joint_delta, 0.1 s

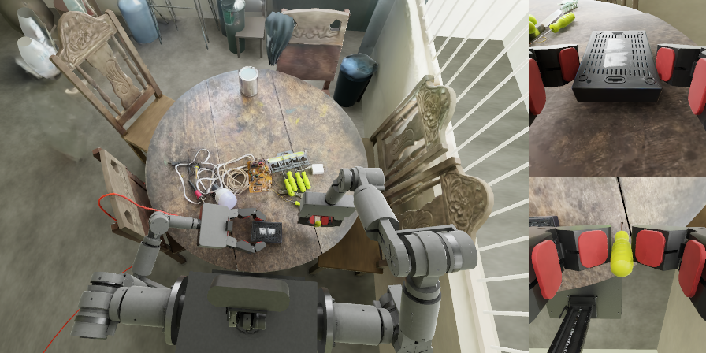R joints 52 102 93 83 9 58 4, 353 -225 147, -1 0 -100, 0 -100 0, 2. L joints -83 -91 107 -117 -56 82 64, 324 -8 36, 6 -90 -42, -100 -4 -6, 74. Camera 28 -24 1317, 40 2 -91, 8 -100 1

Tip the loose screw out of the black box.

R517542451511576515700498 L507501497510498493514488
